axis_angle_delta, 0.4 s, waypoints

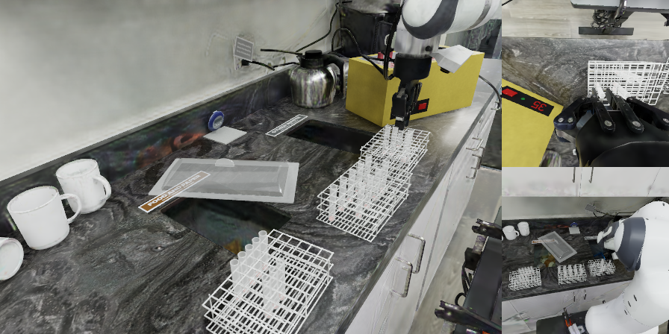R 443 -113 72, 0 0 -100, -15 99 0, 27. Camera 105 671 414, 66 -57 -49, -68 -73 -7

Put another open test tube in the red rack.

position: -0.1 0.0 0.0; rotation: 0.24 0.97 -0.08 0.3; gripper: 0.0
